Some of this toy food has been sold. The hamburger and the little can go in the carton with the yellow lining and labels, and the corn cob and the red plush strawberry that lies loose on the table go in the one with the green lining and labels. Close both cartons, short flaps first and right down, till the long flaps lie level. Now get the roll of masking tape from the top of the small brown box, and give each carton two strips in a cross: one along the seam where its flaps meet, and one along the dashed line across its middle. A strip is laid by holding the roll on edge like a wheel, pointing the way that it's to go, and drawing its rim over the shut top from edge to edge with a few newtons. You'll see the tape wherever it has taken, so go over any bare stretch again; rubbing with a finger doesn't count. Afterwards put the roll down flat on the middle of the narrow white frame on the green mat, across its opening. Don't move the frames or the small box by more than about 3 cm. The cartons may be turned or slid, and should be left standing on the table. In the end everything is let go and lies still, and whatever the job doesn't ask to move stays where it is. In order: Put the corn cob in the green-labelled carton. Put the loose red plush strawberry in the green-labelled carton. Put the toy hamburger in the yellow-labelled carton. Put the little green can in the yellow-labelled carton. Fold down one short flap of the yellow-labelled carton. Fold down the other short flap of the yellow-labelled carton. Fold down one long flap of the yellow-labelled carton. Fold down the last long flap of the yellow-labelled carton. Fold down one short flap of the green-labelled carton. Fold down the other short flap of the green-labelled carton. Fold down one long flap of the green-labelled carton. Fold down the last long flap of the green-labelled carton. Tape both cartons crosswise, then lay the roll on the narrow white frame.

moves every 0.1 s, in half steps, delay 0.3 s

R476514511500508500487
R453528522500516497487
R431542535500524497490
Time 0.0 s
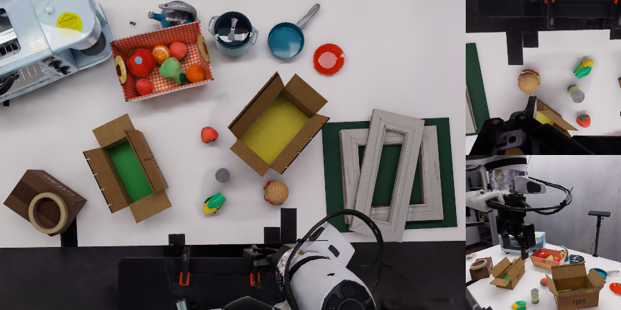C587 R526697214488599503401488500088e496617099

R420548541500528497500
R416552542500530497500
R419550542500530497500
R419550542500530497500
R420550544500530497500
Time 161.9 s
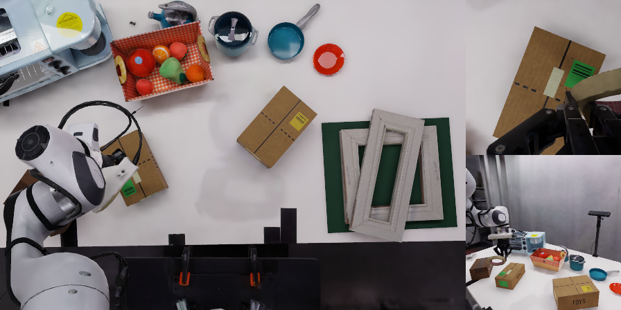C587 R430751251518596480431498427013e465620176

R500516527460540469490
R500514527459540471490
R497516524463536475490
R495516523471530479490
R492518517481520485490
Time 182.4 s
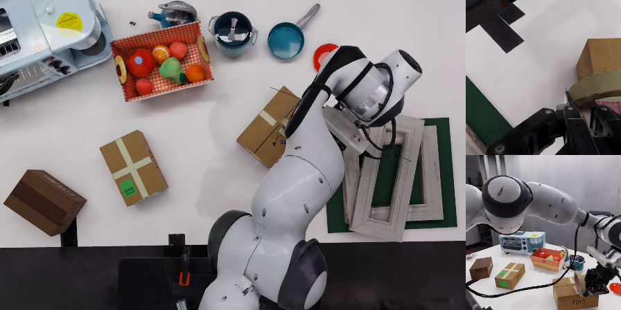C587 R557757270455577455428498569014e518663216

R470470530499564504490
R468476536499564504490
R469480537499566504490
R471478538500566506490
R472476537500566506490
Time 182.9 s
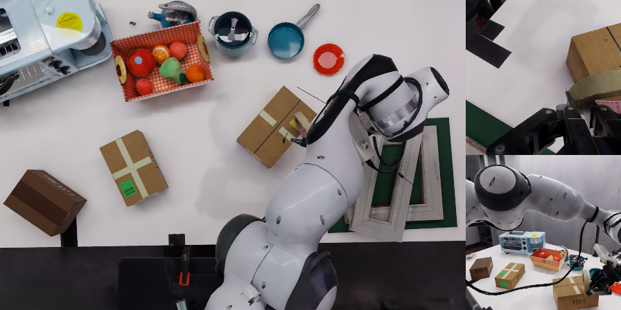C587 R559753272444577469452500588014e521659214

R471474535502566507490
R468472536502566507490
R465472536502566507490
R463472534499566507490
R465472533499566507490
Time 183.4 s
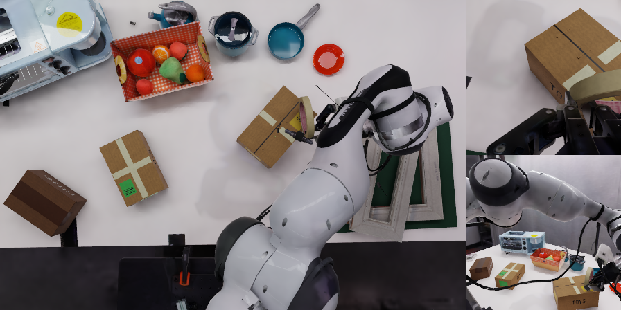C587 R556754280434575491486500599013e520655213

R465472530500566508490
R466472529502566507490
R467472527502566507490
R469472526502566507490
R469472523503566508490
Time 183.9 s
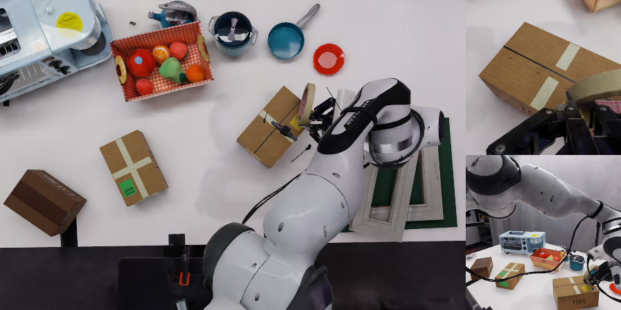C587 R551754289433573515522500598013e515649211

R471474517503562508490
R475476510503558508490
R480482498502542507490
R484486491500528506490
R489492488500518506490
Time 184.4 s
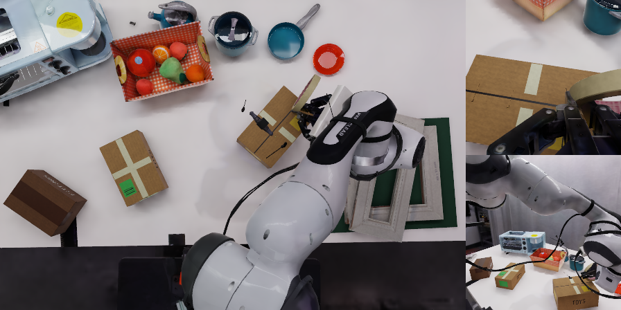C587 R547754299443570542557498582013e508641208

R495496487500514506490
R497492489502512504490
R497496492502510504490
R498498493500508503490
R498498493501508501490
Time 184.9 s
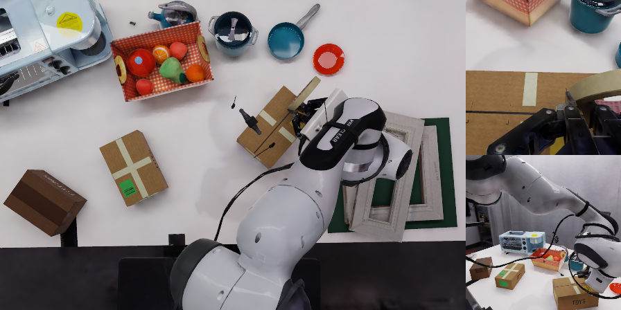C587 R545755299445570546564499577013e505639207

R501502493501508501490
R503506494501508501490
R503504494501506501490
R503504494501506501490
R503504494501506501490
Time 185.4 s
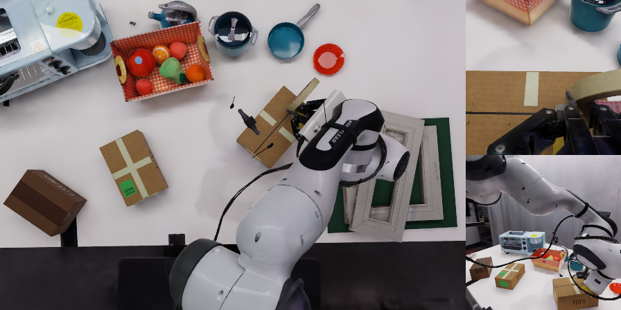C587 R544756298445570547565500576013e505639207

R503504494501506501490
R503504494501506501490
R503504494501506501490
R503504494
R503504494
R503504494
R491510481499500499490
R480516468497496497490
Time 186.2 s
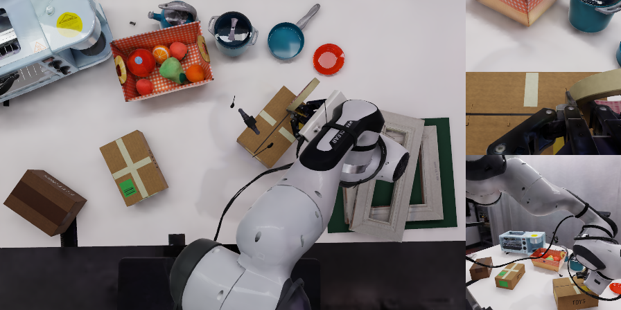C587 R544756298446569547566500576013e505639207

R468516455
R458516443
R446514432
R437514421
R434512415
R431512413
R430512410
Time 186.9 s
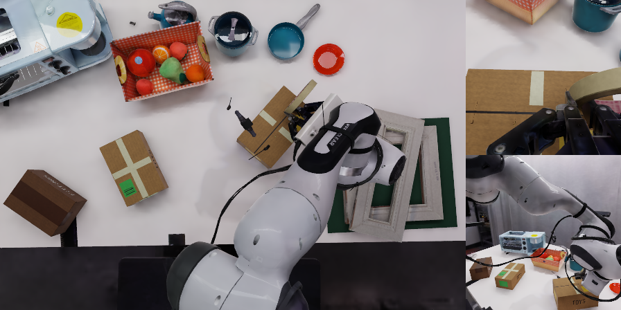C587 R542757296446570547565498576013e504637206

R430512410
R433510410
R433510410
R433510410
R433510410
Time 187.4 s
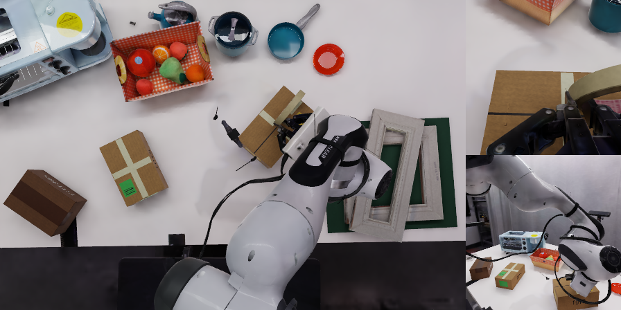C587 R535757288446570547565498576014e501631201

R433512410
R435512408
R435512408
R435512408
R436510410
